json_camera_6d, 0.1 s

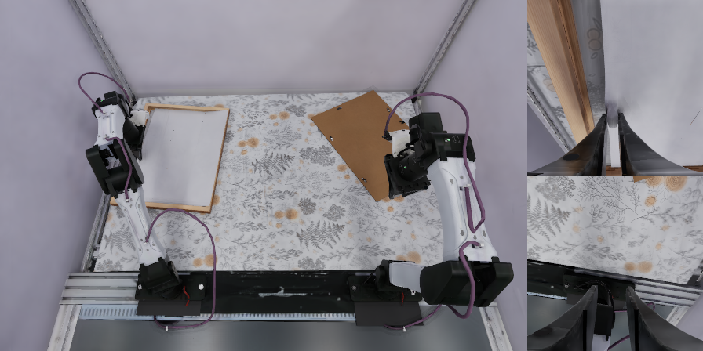R 348 43 817, -3 27 96, 98 -17 8, 28. L -448 -72 1122, 3 39 92, 100 7 -6, 9. Camera 959, -2 -49 -87
{"right": {"position": [0.348, 0.043, 0.817], "rotation": [-0.190, -0.948, 0.255, 0.981, -0.174, 0.084], "gripper": 0.028}, "left": {"position": [-0.448, -0.072, 1.122], "rotation": [0.089, -0.920, 0.382, 0.996, 0.072, -0.059], "gripper": 0.009}}

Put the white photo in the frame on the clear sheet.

{"right": {"position": [0.348, 0.043, 0.817], "rotation": [-0.191, -0.947, 0.256, 0.981, -0.175, 0.084], "gripper": 0.029}, "left": {"position": [-0.452, -0.072, 1.121], "rotation": [0.088, -0.919, 0.385, 0.996, 0.070, -0.058], "gripper": 0.000}}
